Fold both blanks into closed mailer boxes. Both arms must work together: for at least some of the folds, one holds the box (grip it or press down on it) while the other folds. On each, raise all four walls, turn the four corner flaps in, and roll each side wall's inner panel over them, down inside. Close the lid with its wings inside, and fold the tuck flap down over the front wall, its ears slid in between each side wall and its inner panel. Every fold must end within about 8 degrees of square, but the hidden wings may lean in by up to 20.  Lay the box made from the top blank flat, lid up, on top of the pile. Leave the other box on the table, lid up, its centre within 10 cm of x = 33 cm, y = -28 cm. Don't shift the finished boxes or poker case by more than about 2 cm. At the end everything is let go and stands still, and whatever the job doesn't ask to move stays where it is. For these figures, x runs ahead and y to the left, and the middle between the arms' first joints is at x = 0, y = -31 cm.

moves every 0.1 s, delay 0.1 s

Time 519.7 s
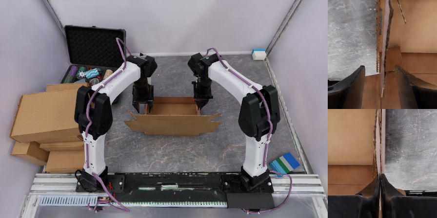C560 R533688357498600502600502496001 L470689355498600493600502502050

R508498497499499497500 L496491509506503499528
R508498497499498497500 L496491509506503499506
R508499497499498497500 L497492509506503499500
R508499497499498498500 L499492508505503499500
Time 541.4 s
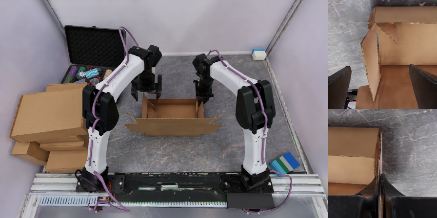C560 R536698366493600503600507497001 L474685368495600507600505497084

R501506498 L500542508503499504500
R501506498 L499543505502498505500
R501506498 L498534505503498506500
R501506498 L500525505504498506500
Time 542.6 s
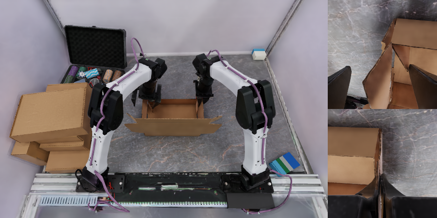C560 R536698366493600503600508497002 L467697367473596509596527496084

R501506498 L484503501502498512500
R501506498 L485504501502498511500
R501506498 L488504501502498509500
R501506498 L488505500501498507500
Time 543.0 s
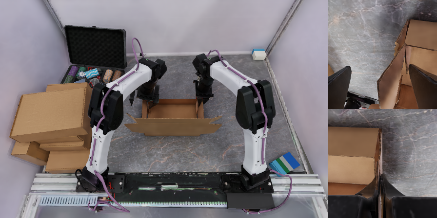C560 R536698366493600503600508497002 L464696367466593511594535497084

R501506498 L487506498500498506500
R501506498 L487506498500498505500
R501506498 L488506498500498505500
R501506498 L489506497499499505500
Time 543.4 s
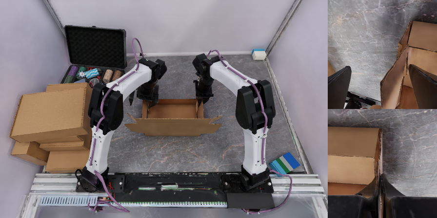C560 R536698366492600503600508497002 L463696367465593512593535497084

R501506498 L489506497499499505500
R501506498 L489506497499499505500
R501506498 L489506497499499505500
R501506498 L489506497499499505500
R501506498 L489505498499498505500
R501506498 L489506498499498505500
R501506498 L490506497499499505500
R501506498 L489506497499499505500
R501506498 L494499498499499503500
R501506498 L499492499499499501500
R501506498 L505491500499499498500
R501506498 L511491501499499495500
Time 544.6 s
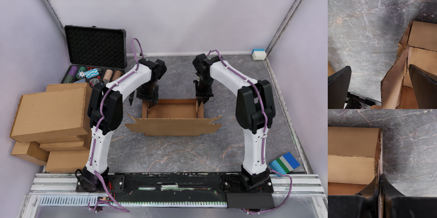C560 R536698366492600503600508497002 L463695367465593512594535497084

R501506498 L512504503499499495500
R501506498 L509516503499499496500
R501506498 L505523502499498497500
R501506498 L504527502
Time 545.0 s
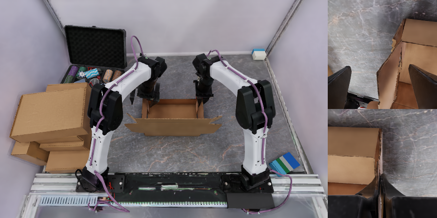C560 R536698366492600503600508497002 L466694368470595512595531498084

R501506498 L502524501
R501506498 L502518502
R501506498 L496512502500499502500
R501506498 L489509500499499505500
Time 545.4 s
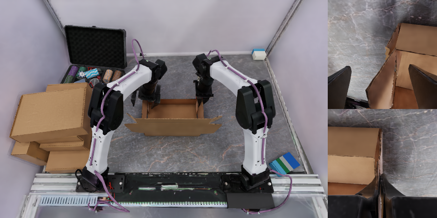C560 R536698366492600503600508497002 L467698368471595512596529498084

R501506498 L483508497499499507500
R501506498 L479506497499499509500
R501506498 L478505498500499508500
R501506498 L480501501501499506500
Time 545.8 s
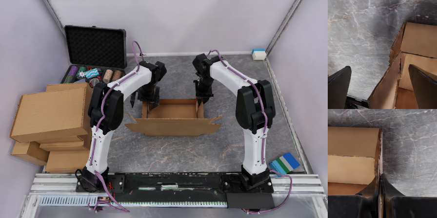C560 R536698366492600503600508497002 L464700366468594510594533497084

R501506498 L484500502501499505500
R501506498 L489497504502500503500
R501506498 L497495514503500502500
R501506498 L502495522503500501500
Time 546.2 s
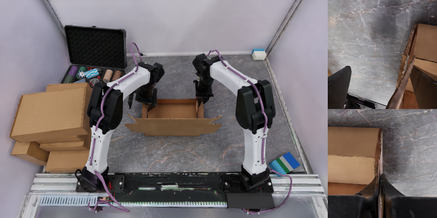C560 R536698366492600503600508497002 L462701366466594508594534497084

R501506498 L502495522503500500500
R501506498 L501499523
R501506498 L496502516498500501500
R501506498 L496503514
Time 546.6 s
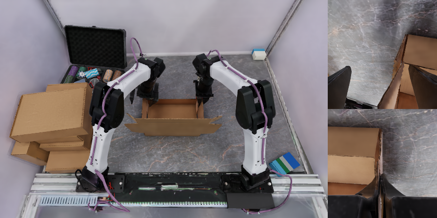C560 R536698366492600503600508497002 L464699373468594512595532499084

R501506498 L496503513
R501506498 L496503511
R501506498 L497503510
R501506498 L496504506
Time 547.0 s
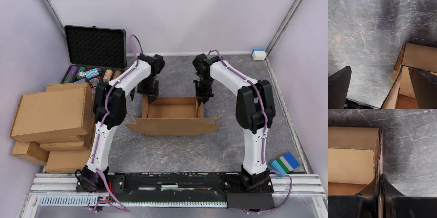C560 R536698366492600503600508497002 L464699377469594512595532498084

R501506498 L496504503
R501506498 L496504503
R501506497 L496504503
R501506497 L497503500
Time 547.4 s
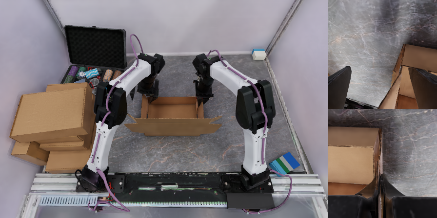C560 R536698366492600503600508497002 L464699377468594511595532498084

R501506498 L498503497
R501506498 L500503494500499500500
R501506498 L501502492
R501506498 L502502490
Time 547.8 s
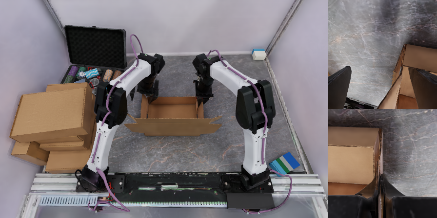C560 R536698366492600503600508497002 L464699376468594510595533497084

R501506497 L504498494
R501506498 L504495497503499498500
R501506497 L505492500504499497500
R501506497 L505492500505499497500
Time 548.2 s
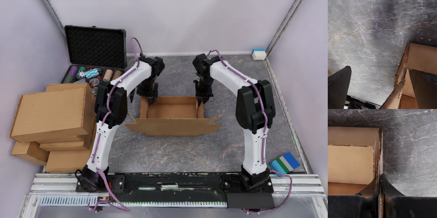C560 R536698366492600503600508497002 L463702374467594507594534496084

R501506497 L505491501505499497500
R501506497 L504491501505499498500
R501506497 L505490502505499498500
R501506497 L504491501504499498500
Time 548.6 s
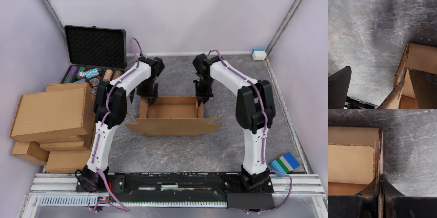C560 R536698366492600503600508497002 L463701374468594508594533497084

R501506497 L503494499
R501506497 L502498498
R501506497 L501502498
R501506497 L500503498
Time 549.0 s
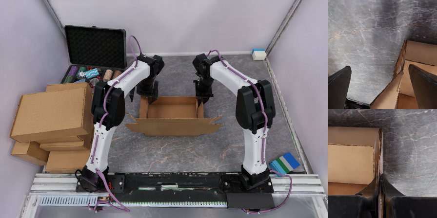C560 R536698366492600503600508497002 L464699375469594512595531499084

R501506497 L499503499
R501506497 L499502500
R501506497 L499502500
R501506497 L499502500
R501506497 L499502500
R501506497 L499502500
R501506497
R501506497
R501506497
R501506497
R501506497
R501506497
R501506497
R501502499500500499499 L502496498499500498500
R501499500501500500499 L504489496499500495500
R503499500501500500514 L505479492499500491500
R504498500501500500508 L505469490499500488500
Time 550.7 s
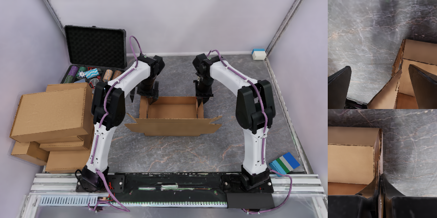C560 R536698366492600503600508497002 L465699374471595510596529499084

R504486500501500500508 L504457483500500484492
R502470501 L503447478501500482492
R500450493506499495530 L498445471502501482483
R499434484510499490530 L494447467503501482489
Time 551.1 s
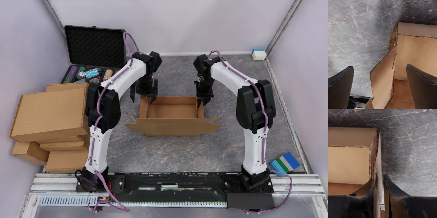C560 R536697366492600502600508497017 L467688369485598510599515500074

R505430475512499491540 L484462467502502485492
R509428471513499493527 L477473472503502488500
R512441479512500496521 L480485484503502491500
R522461482508502496507 L480493492502502494500
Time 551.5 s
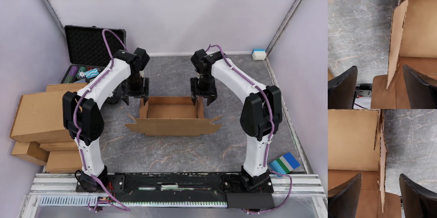C560 R536683361497599510600503500061 L461679359494599510600506501066

R526480486504502496500 L482497498502503495500
R526488488503502496500 L482499498501503497500
R526487494503501497500 L484497499501503497500
R522483499505500498500 L490494501503503497500
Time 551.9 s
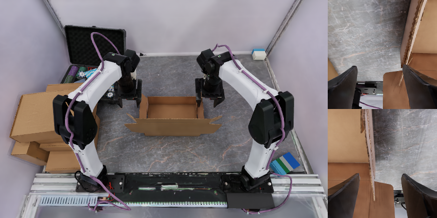C560 R541681356499600510600501497064 L454679357496600508600504501066

R519483501505499499500 L494494501503503497500
R517484500504498499500 L495495501503502497500
R515485500504498499500 L495495501503502497500
R513485500504498499500 L495496502503502497500
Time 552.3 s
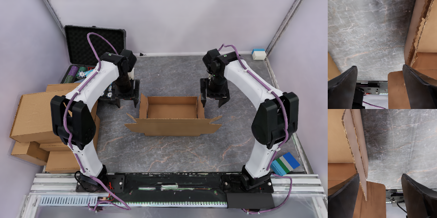C560 R547681356500600509600500497064 L452679357496600507600504501066

R512485498504498500500 L495495501502502497500
R512485498504498500500 L496495502503502497500
R509485498504498500500 L497495502503502497500
R505484499505498500500 L498495501503502497500
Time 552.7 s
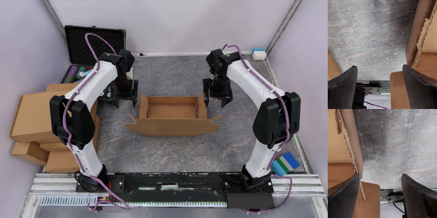C560 R549681356501600508600500497064 L451680357497600507600503500066

R502483500505498500500 L499495501503502497500
R502483499505499500500 L500494501503501498500
R501483500505499501500 L500494501503501498500
R501483500505499501500 L500494501503501498500
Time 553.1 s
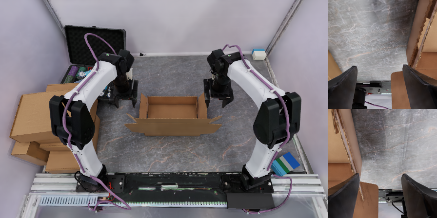C560 R550681356501600508600500497064 L451680357497600507600503500066

R501484500505499500500 L499496501
R501488500503499500500
R501494500
R502498500 L501502500
